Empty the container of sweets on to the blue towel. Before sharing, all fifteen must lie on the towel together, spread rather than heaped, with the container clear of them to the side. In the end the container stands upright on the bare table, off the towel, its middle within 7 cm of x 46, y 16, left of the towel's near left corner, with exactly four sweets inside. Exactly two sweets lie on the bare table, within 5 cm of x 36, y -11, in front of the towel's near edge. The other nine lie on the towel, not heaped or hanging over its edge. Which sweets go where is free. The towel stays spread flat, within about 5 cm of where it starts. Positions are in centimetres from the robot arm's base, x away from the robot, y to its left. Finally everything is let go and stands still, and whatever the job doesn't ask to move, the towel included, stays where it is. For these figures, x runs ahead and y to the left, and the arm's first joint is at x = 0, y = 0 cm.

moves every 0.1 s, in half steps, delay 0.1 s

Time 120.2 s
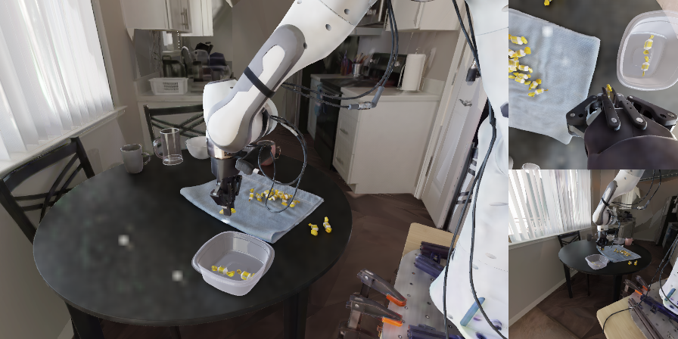C524 R482606411502600500458500409014e564471366

R512512355502510504490
R514550379501508506490
R516580428502504504490
R516598467
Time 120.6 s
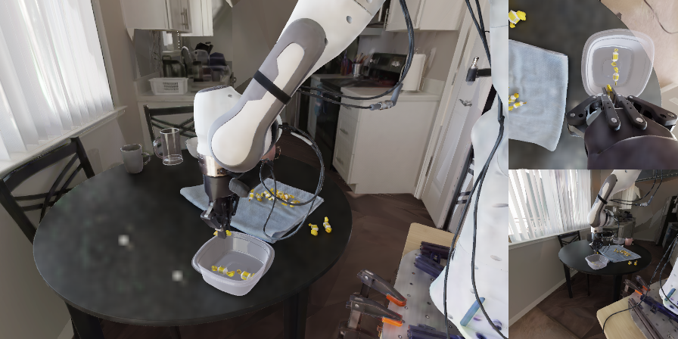C524 R481607390501600500454500411014e566468360

R510588492
R504576500
R500548500
R497526498
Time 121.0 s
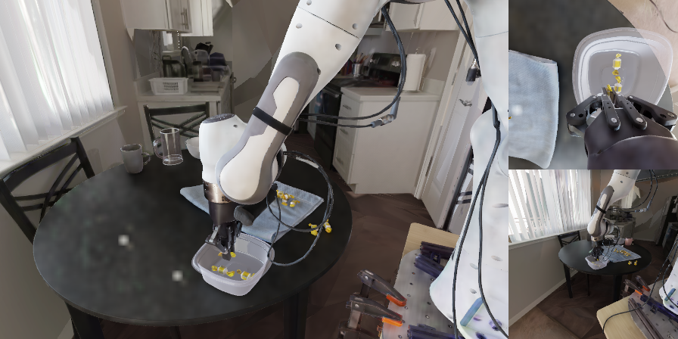C524 R484622387502600501453502412014e559472360

R492508497
R490498496
R492496497497500505516
R493498496498500503516
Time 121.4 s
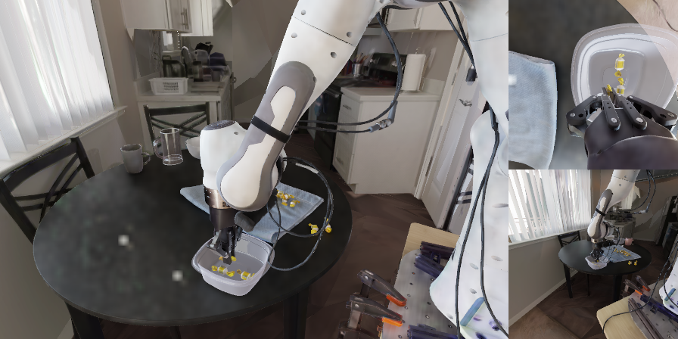C524 R484624387502600501453502412014e557474360

R496498495498500503515
R498498496498500503507
hold
hold
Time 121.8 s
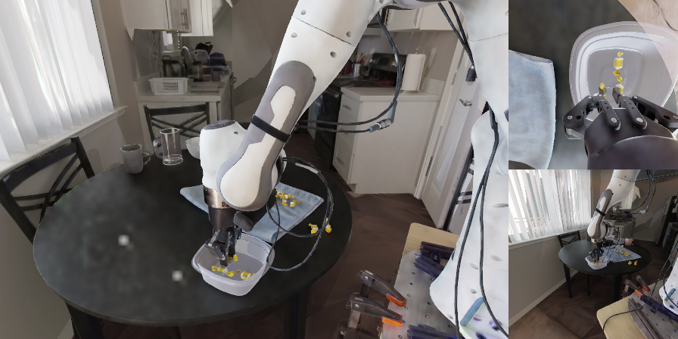C524 R483624386501600501453501412029e557474361

hold
R504500498
R504500498
R504500498
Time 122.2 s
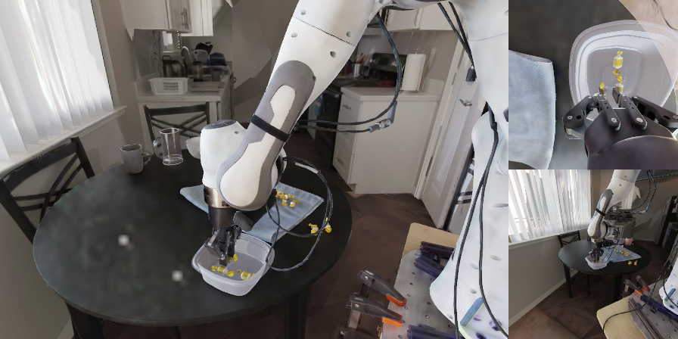C524 R482624386500600500452500412029e558474361

R504500498
R504500498
R504500498
R504498498
R504498498
R504498498
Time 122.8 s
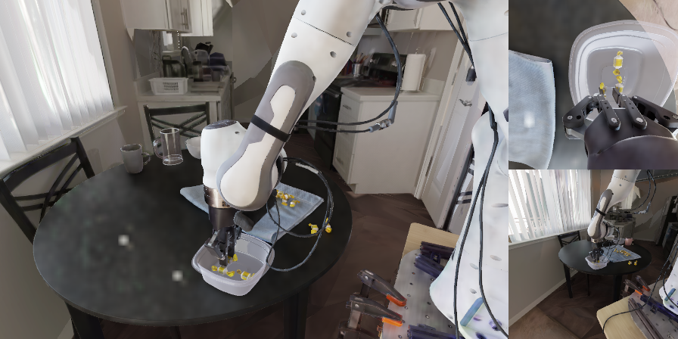C524 R483624386500600500453500412029e558474361

hold
hold
hold
hold
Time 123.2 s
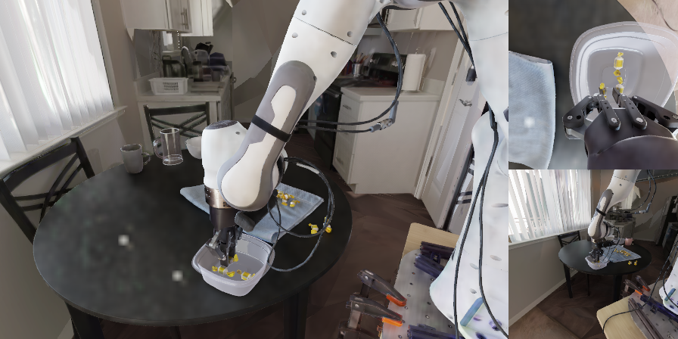C524 R483624386500600500453500412029e558474361

R497496501
R496496502
R496496502
R497468501
R499440502
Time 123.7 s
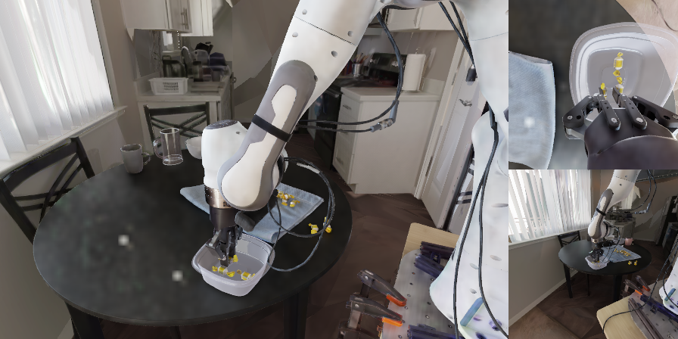C524 R483624386500600500453500412029e559473361

R510398514500490500506
R525368525499480497506
R559386565500464496500
R588418601500452496500
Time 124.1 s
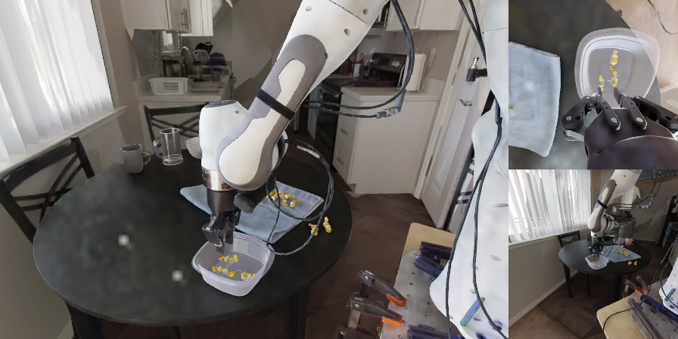C524 R482611387498600500458499409035e565468360

R612464631502444497500
R621496643503440495500
R619512642503438495500
R610516638502438497500
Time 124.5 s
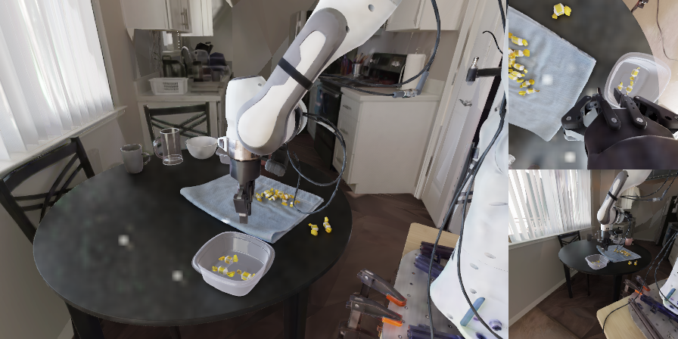C524 R496604405499600499484499401035e576463363

R603514637503436499500
R598512638503436499500
R595514639503438499500
R594516641503438499500
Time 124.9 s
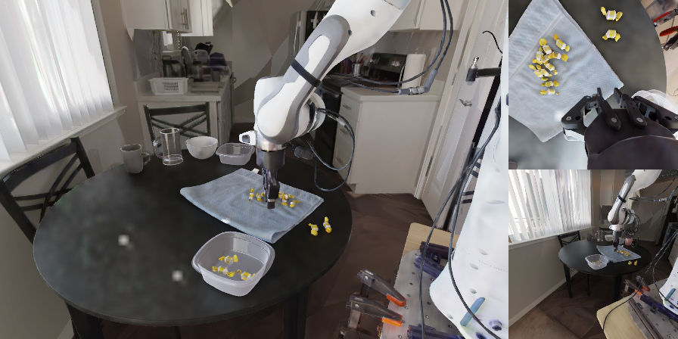C524 R511605423500600499512499401035e579463369

R589520637503440499500
R585522637503442499500
R565522620503452499500
R551522604503460499500
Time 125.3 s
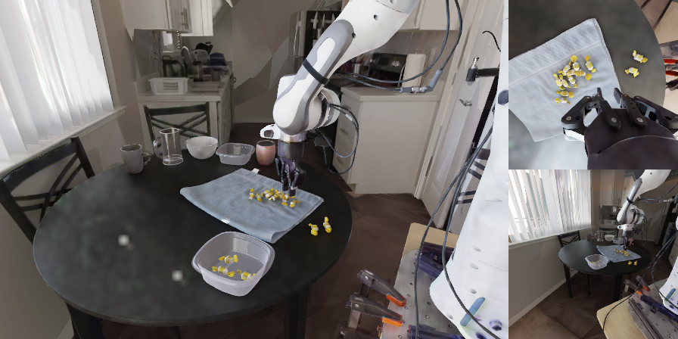C524 R527606442500600499542499409035e583463375

R524520571501474498500
R505516545501484498500
R492514528500492500500
R490512520
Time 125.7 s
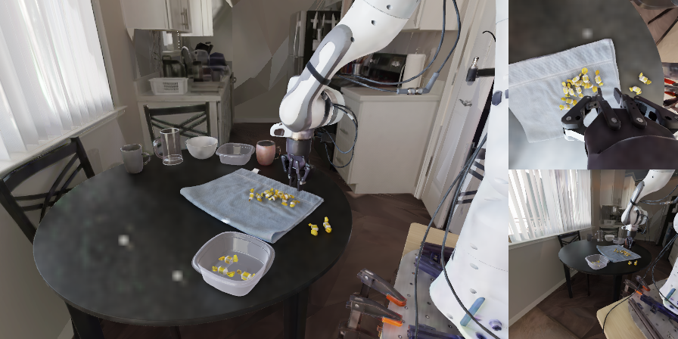C524 R534607452500600500556500417035e584465379

R491510518
R494510517
R495510516
R497508512
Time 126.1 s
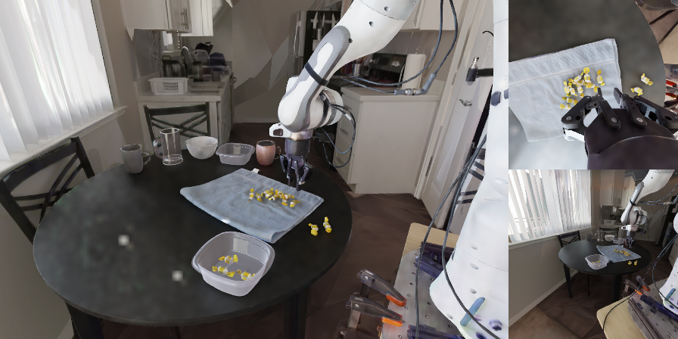C524 R533608454499600500557500418035e583466380

R499506506
hold
hold
R499496497
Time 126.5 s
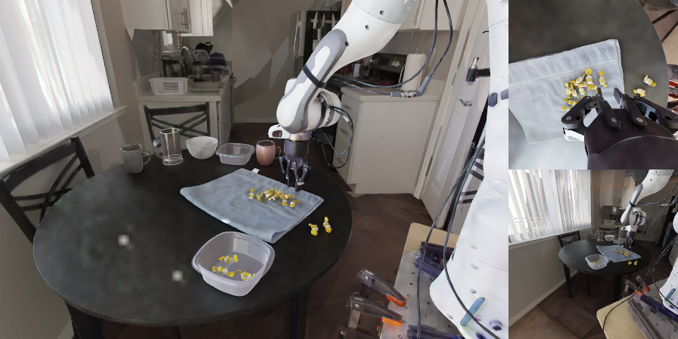C524 R533609455500600500557500418035e582467382

R501496498
R501496498
R502496497
R502496497
R502496497
R502496497
R502496497
R510522506500502500500
R517546515500504500500
R517570518
R513588517
R505586515
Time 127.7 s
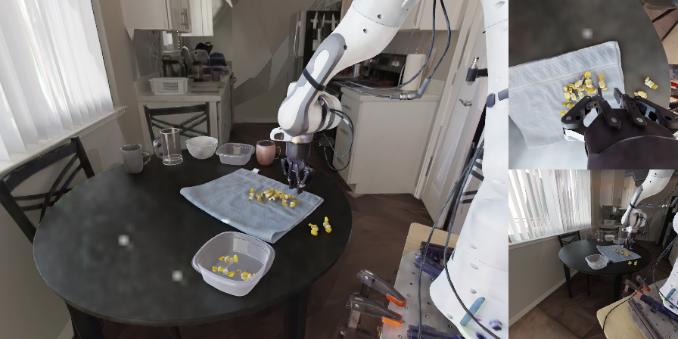C524 R535613456500600499556500417035e581468384

R497576512
R493552512
R490532513
R490518513
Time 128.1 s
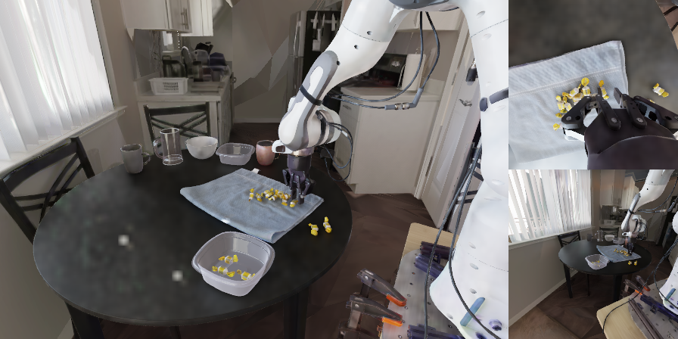C524 R536622456500600499556499417035e578472389

R492512514
R493510512
R495512509
R497510505501500498464
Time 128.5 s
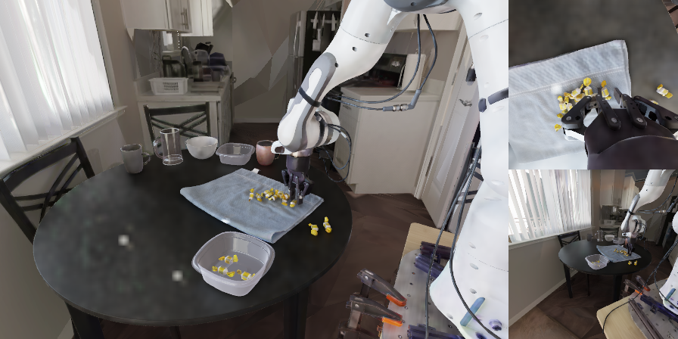C524 R535623457500600500556500417035e577473390

R499508502501500498464
R499504502500500500467
R500500500500500500478
R500498500500500500480
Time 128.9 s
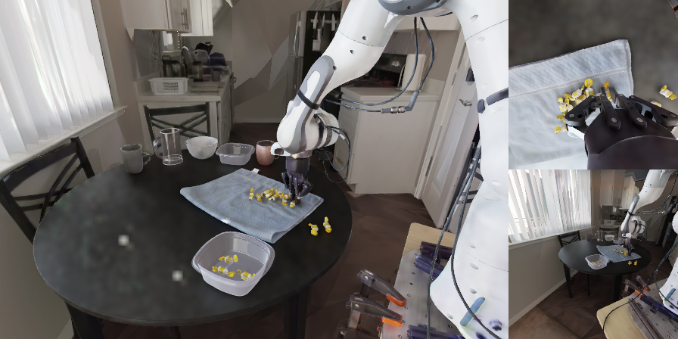C524 R535624458500600500556500417019e577474391

R501498498500500500480
R501498498500500500480
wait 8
R499472497
R499446497
R490414478500508500490
R485390453498516499490
R466402406498534496490
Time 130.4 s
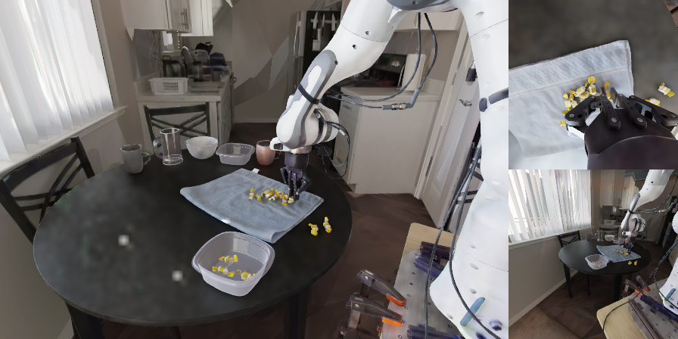C524 R534621459498600501556502417019e578473389

R455422368498548496490
R447450342499556494490
R448470334497560493490
R450478337499562494490
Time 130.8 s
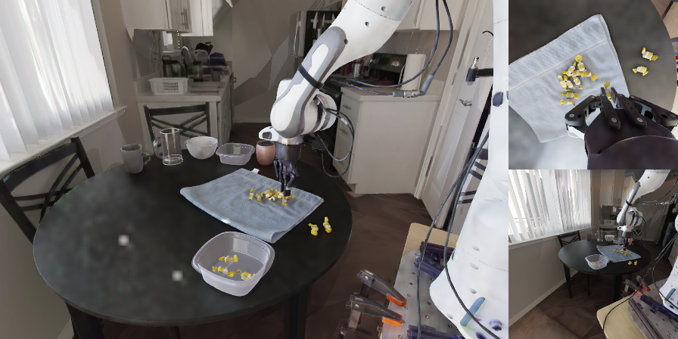C524 R523609442497600500536501407019e581465377

R450478345499564494490
R447478350500564496490
R446476351502564497490
R445478353502564497490
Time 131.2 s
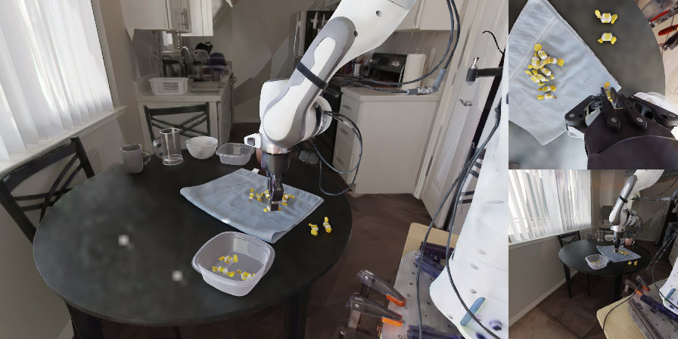C524 R512607418499600499506499400019e581462368

R444478355504566498490
R443482356504566498490
R443486356504566498490
R454522380502554497490
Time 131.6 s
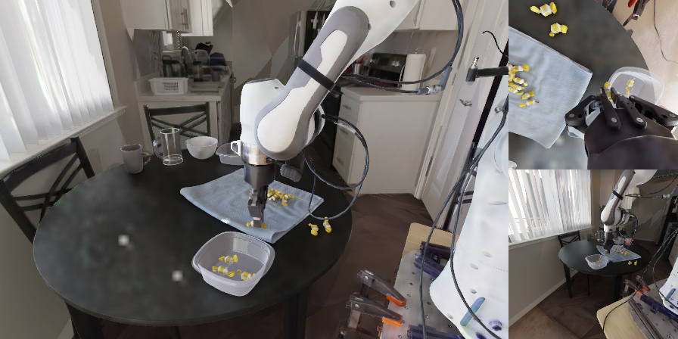C524 R502605399499600499478499402019e581461361

R464560402502544497490
R480590448502530497490
R491612480502518497490
R499604502502510497490
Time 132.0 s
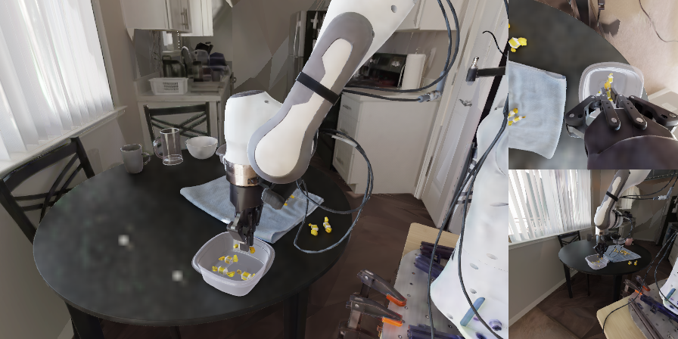C524 R495610380499600499456498410019e575463358

R499588506504506498490
R495556509504506498490
R492532509504504498490
R492514509
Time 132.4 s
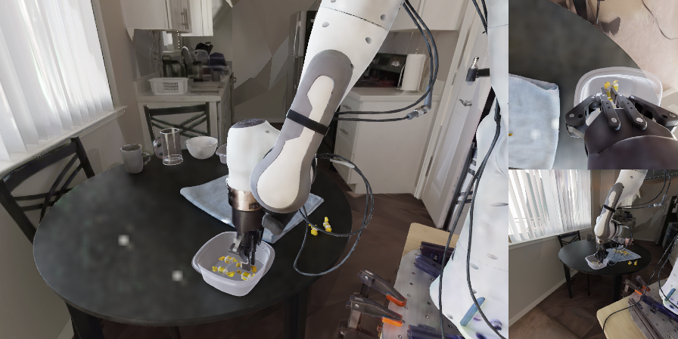C524 R496623380499600499454498411019e566468361

R493506507
R496504507504504498516
R496504507504504498516
R497504505501502498516
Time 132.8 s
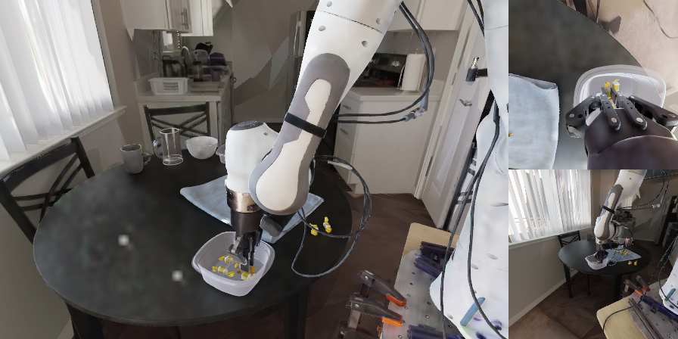C524 R495623380499600499454499411019e565469362

R499504502501502498508
R500504500
R503504499
R502502497
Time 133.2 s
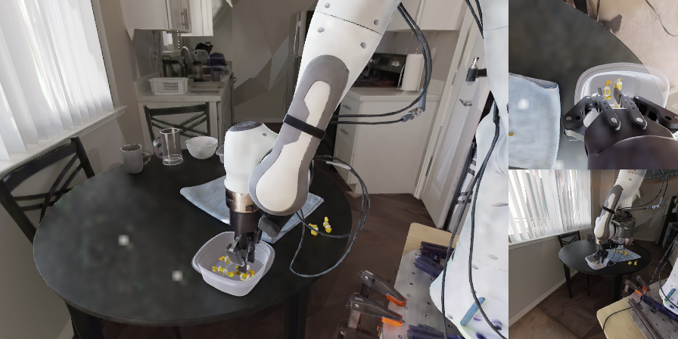C524 R495624381499600500453500412035e564469362

hold
hold
hold
hold
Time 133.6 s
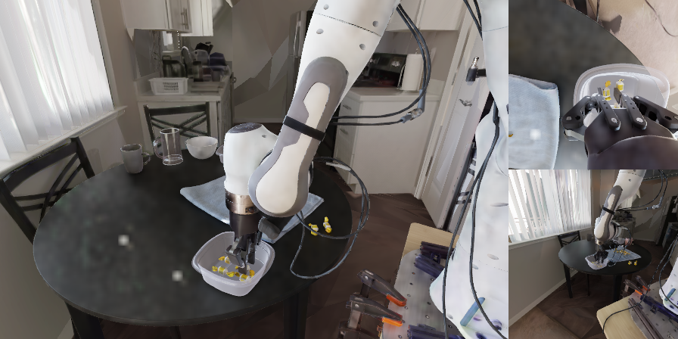C524 R495624380500600500453500412035e564469361

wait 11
R502470501
R502442501
R499400506500504500500
R496368510500508500500
R492348524499514502500
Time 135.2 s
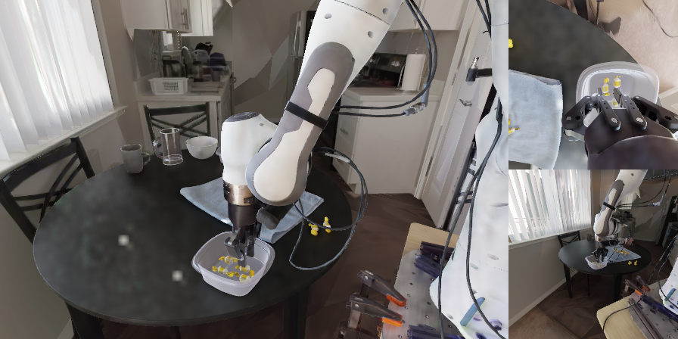C524 R494617381501600500452501412035e569466360

R490340536501518503500
R484352549499522502500
R480366556499522502500
R477398552499520502500
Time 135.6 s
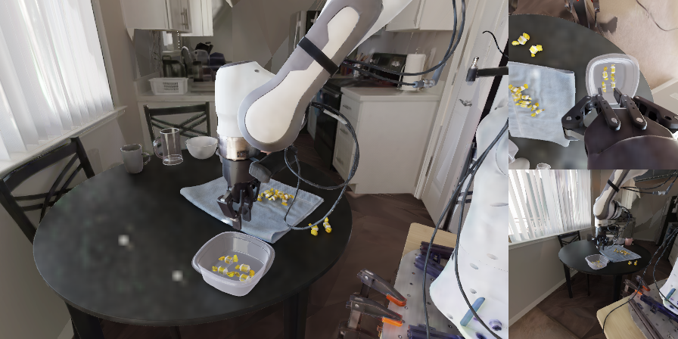C524 R492593387501600501445501416035e583459356

R477424545497516501500
R483460527497510501500
R487486513497506501500
R492502502
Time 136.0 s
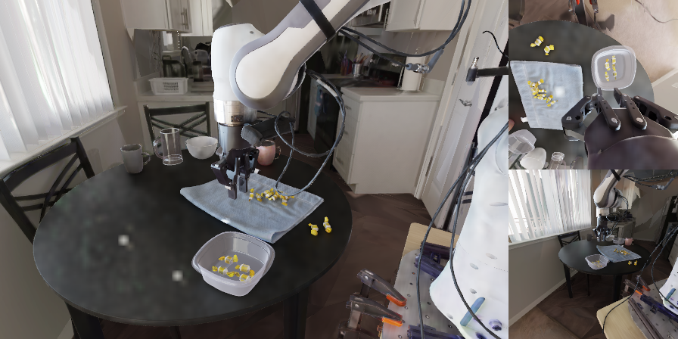C524 R490580394500600501439501421035e589458356

R492508497
R493510496
R492510497
R492510497
R492508497
